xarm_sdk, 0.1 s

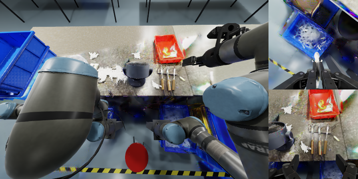R 369 -315 415, 46 -1 -89, 0 -100 1, 87. L 98 586 103, 0 -1 -100, 58 -81 0, 10. Camera 77 -6 758, 37 2 -93, 2 -100 -1
right.set_servo_cartesian([369.1, -315.1, 414.8, 179.4, -27.4, 0.4])
right.set_gripper_position(847)
left.set_servo_cartesian([97.6, 586.1, 103.4, 179.7, 0.1, 35.8])
left.set_gripper_position(102)

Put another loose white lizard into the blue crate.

left.set_servo_cartesian([97.6, 586.1, 106.9, 179.8, 0.1, 35.8])
left.set_gripper_position(212)
